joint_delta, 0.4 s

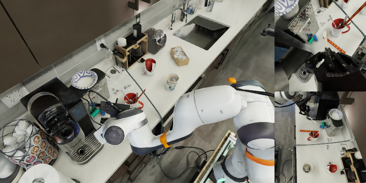R joints 36 13 0 -112 -50 130 -61, 601 290 171, 54 -33 -78, -73 -65 -22, 10. Camera 187 525 999, 43 -44 -79, -72 -69 -1

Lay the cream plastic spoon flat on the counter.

R496600496481354586448490
